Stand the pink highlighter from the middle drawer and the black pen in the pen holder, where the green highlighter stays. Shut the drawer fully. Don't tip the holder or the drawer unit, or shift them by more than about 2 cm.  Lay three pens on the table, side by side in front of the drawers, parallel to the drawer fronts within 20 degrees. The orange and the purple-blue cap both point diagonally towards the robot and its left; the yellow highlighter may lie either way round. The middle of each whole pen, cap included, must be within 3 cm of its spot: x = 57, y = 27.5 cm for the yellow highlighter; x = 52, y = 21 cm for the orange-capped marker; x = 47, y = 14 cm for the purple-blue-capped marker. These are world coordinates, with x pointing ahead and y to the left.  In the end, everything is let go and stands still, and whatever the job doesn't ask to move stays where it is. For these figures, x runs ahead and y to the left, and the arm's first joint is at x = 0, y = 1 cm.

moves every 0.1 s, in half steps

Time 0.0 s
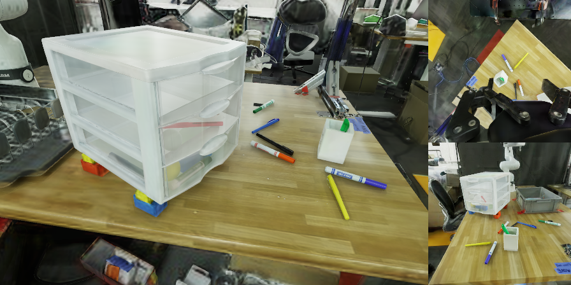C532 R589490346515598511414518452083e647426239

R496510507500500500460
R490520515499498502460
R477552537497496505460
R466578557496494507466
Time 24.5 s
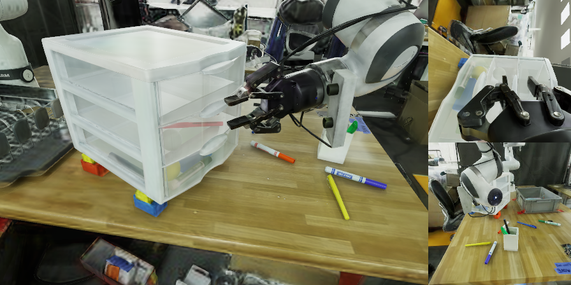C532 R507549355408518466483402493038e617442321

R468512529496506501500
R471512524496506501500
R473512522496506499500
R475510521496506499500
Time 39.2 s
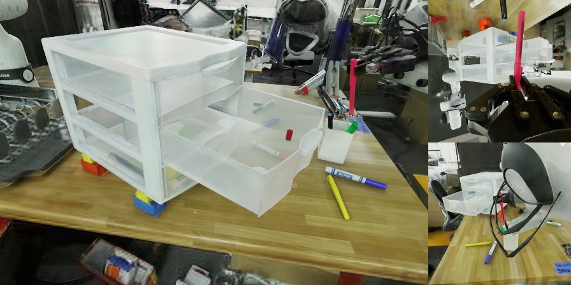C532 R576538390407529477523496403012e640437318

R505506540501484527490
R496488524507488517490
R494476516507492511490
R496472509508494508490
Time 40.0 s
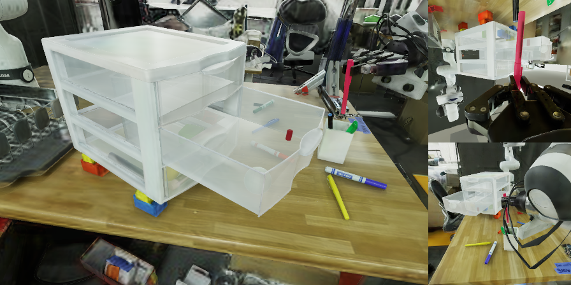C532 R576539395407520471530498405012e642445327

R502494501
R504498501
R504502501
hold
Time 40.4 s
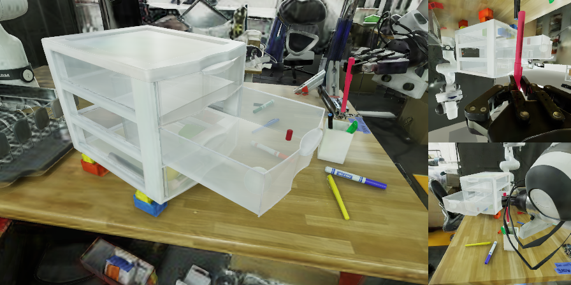C532 R577539395406519471530500405012e643445327

hold
hold
hold
hold
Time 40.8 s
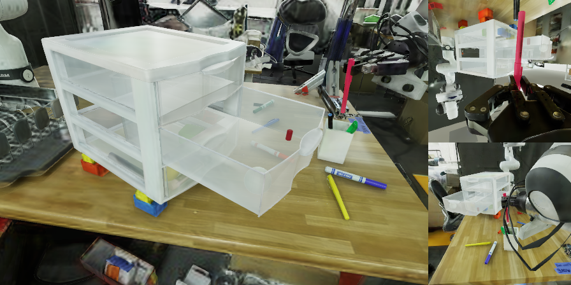C532 R577539395406519471530499405012e643446327

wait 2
R502508501
R505516503
R507538504
R512558507
R515576508
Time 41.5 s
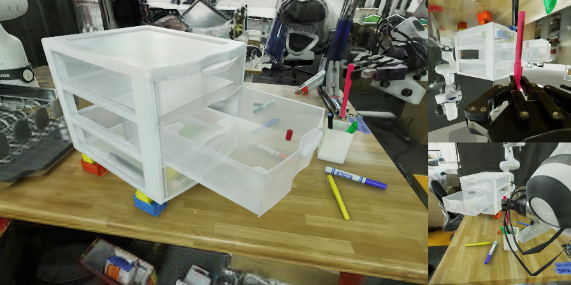C532 R577542395406518470530499405012e643447328

R518588512
R518592514
R518590514
R516586514
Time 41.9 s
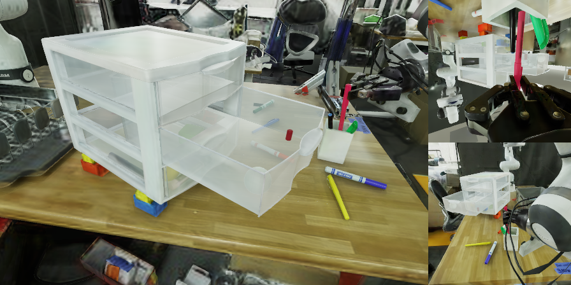C532 R579554395406517470530499405012e645455334

R516580514
R514564513e516540523
R511550511e517532516
R507530511
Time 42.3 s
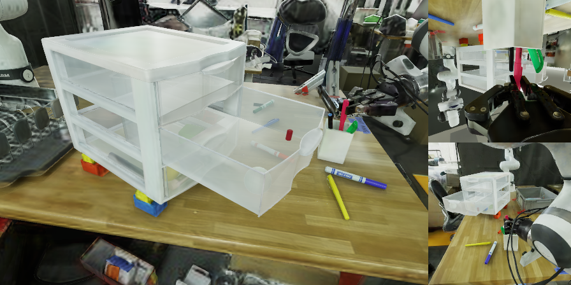C532 R582564396406517470530499405012e647462338

R503516510
R500510508
R500508506
R499506504
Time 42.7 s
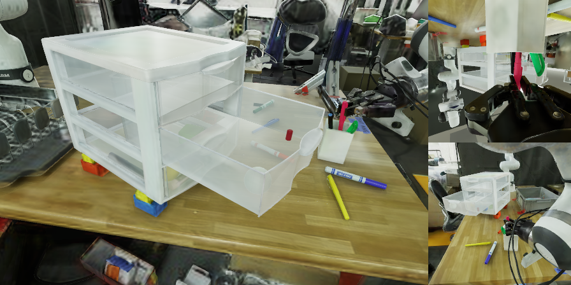C532 R582565397406518470530500405012e648463338

R501504502
hold
hold
hold
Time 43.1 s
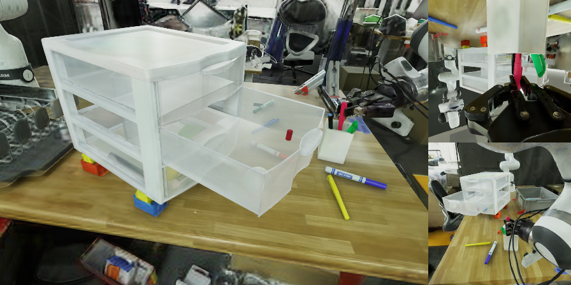C532 R582566397406519471530500405012e648463339

R501500498500502500514
R501500498500502500514
R501500498500500500514
R499498496500500500506
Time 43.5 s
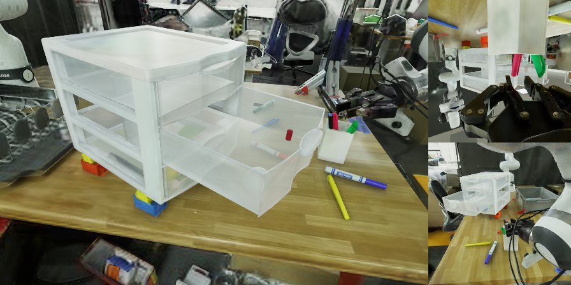C532 R582566397406519471529500404026e648463338

R503486497
R508474498
R511454489490500494474
R515436477483500490474e505444465
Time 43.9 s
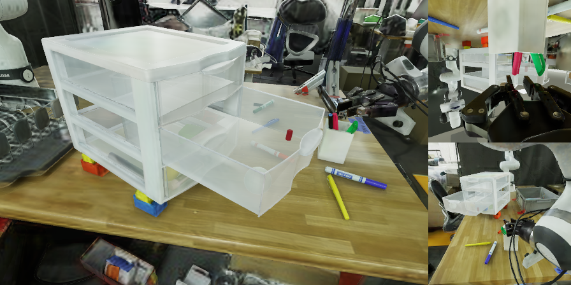C532 R583565397406520471529498404019e648461337

R492448430461504469477e480406441
R468464387443508449486
R452482353440518429494
R446490336442524416500
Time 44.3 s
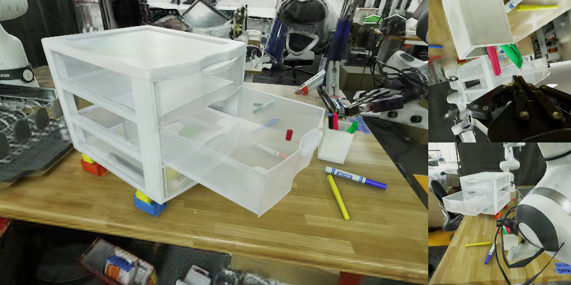C532 R579563386411532469521468408000e644449329

R442486329448530413500
R446478330454536413500
R437470335460544422500
R426468342466552428500
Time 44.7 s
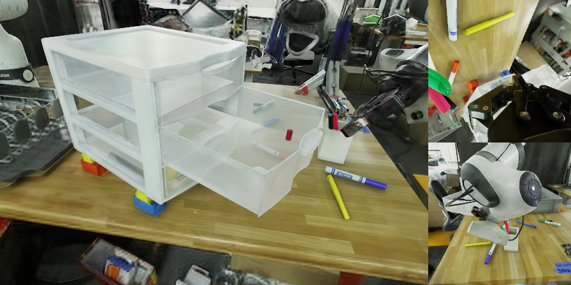C532 R568564363426560469489444418000e631432309

R411466352472556441500
R403466362476556449500
R416470411484546465500
R430474457491534475500
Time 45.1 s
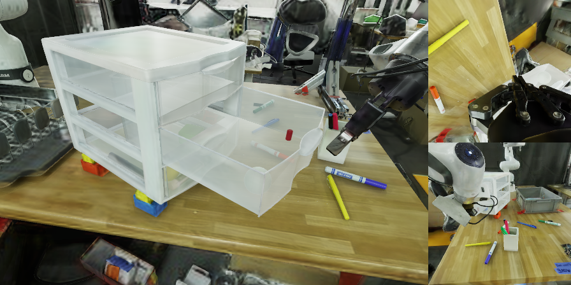C532 R554562345437573475460442429000e624423290

R445478504495524489500
R449484534495518497500
R438488554496514501500
R422494564497510503500
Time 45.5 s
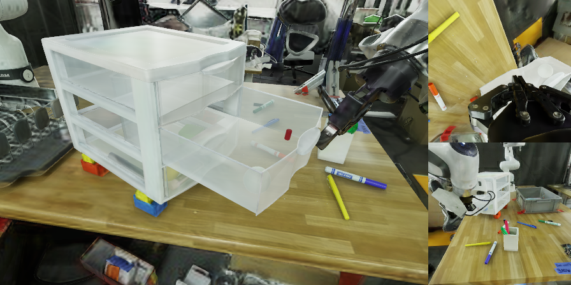C532 R547559346439577480452444432000e623423287

R405498571496508501500
R395502574494506502500
R392504577494504502500
R392504577494504502500
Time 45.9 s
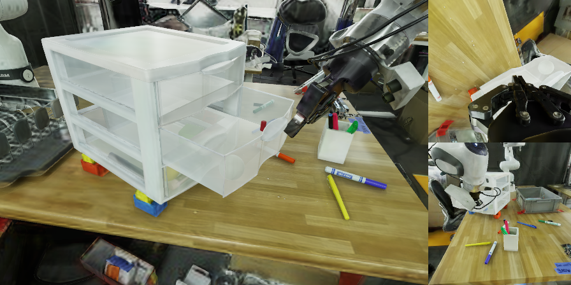C532 R536559355439577481451444433000e620426295

R392506577494504502500
R392506577494506502500
R399506573496506501500
R406506567496506501500
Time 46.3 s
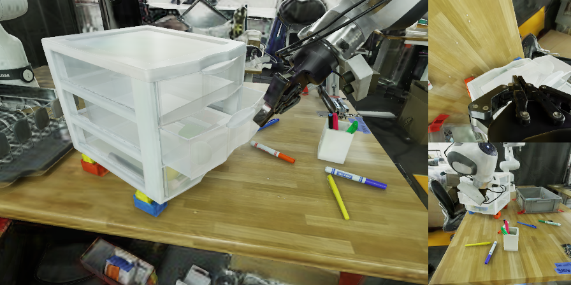C532 R522559365439576481452444433000e615432306

R421506554496504499500
R434506547494504500500
R450506536496504499500
R460506529496506499500
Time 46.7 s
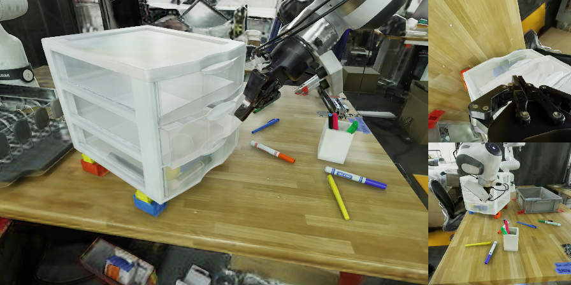C532 R514559371438576480452444433000e612436311

R474506519496506499500
R481504513496504499500
R486504510
R488502509
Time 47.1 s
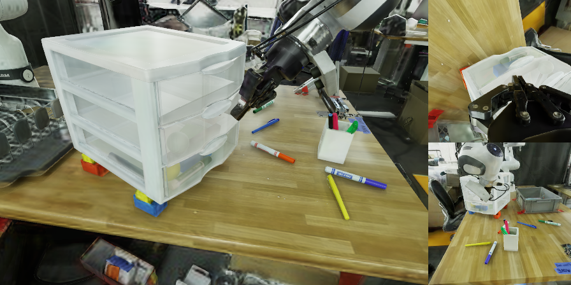C532 R512559372438576480452443433000e611437312

R489502507
R489502507
R491502505
R493502504
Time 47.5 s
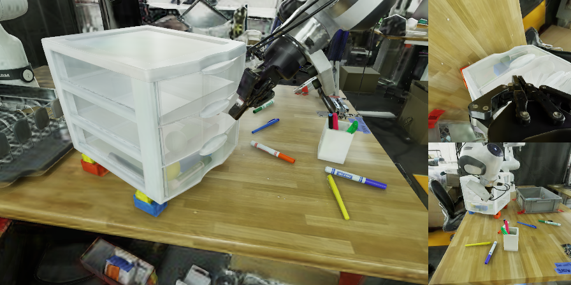C532 R511559373438576481450443434000e610438313

hold
hold
hold
hold
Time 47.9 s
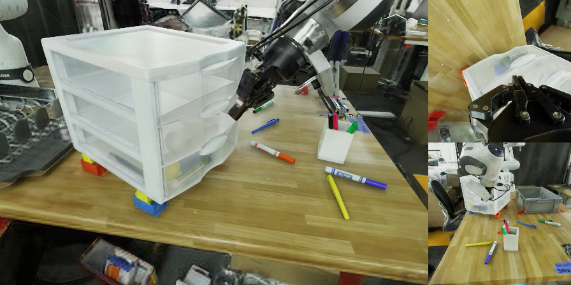C532 R511560373438576480450443435000e610438313

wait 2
R508498492
R521498484
R546512486504500491538
R572526489507498481538
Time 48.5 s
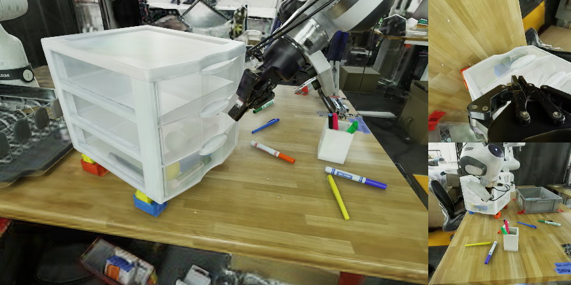C532 R512560373439576480450443435003e610438313

R597556530514498461535
R612578571518500443527
R608584585522504434519
R591586585523506432511
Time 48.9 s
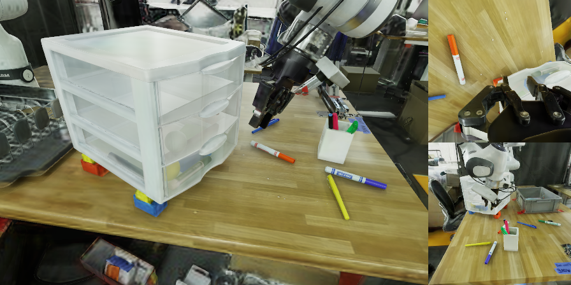C532 R529571383464592486437465430037e606440314

R572590574525502437500
R559590567526498441500
R555588566519496456500
R554584570514498467500
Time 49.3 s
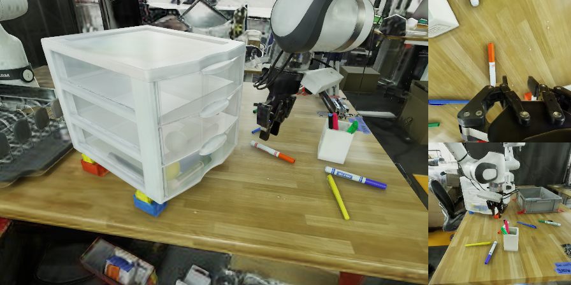C532 R538584392493600497432493427038e596447315

R548566562509500481500
R541550551505500488500
R527528530503500495500
R512512513
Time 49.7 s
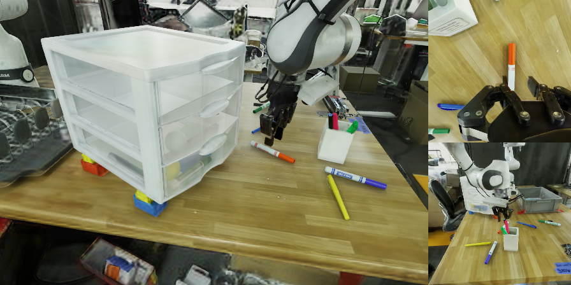C532 R543591399500600500431500427038e592453318

R507504502
R506500498
R507500496
R509502495
R509502495
R509502495
R507502496
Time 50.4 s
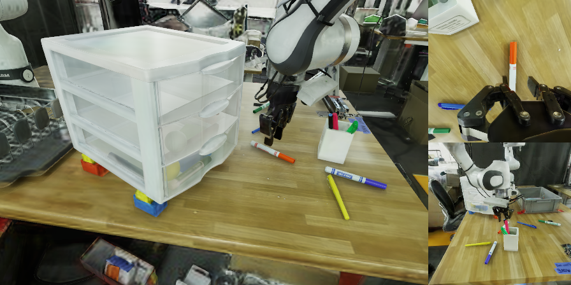C532 R543591400500600500431500427038e592454319

R507500496
R503500497
hold
R499496496
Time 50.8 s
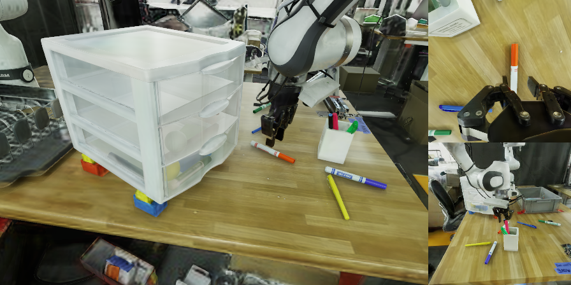C532 R544592400500600500431500428038e592454319

R497496497
R497496497
R497504497
R498514499498496501500
R498534499498494501500
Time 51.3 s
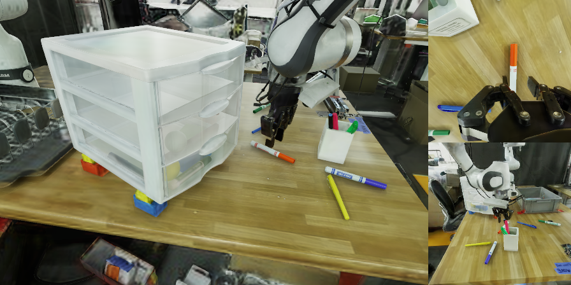C532 R544592399500600500432500427038e592454319

R497554503498492501500
R497560505500494500500
R496558507
R494544510500496500495
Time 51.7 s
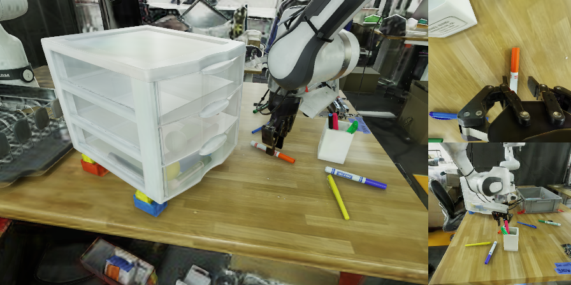C532 R545599398500600500434500425038e591457320

R490528511500498500495
R489514513500498500491
R490508515501500502495
R490508515501500502491
